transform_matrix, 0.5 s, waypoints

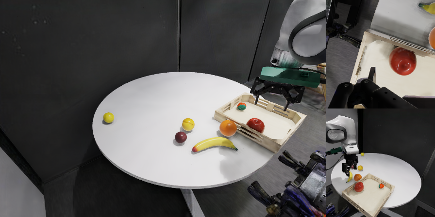R 392 -71 177, 0 -4 -100, 93 37 -2, 88. Camera 207 530 533, 68 -46 -57, -58 -81 -4
matrix: -0.369 0.930 -0.003 0.392 0.929 0.368 -0.043 -0.071 -0.039 -0.019 -0.999 0.177; gripper: 0.088

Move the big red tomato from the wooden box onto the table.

matrix: -0.187 0.982 -0.001 0.429 0.982 0.187 0.000 -0.105 0.000 -0.001 -1.000 0.083
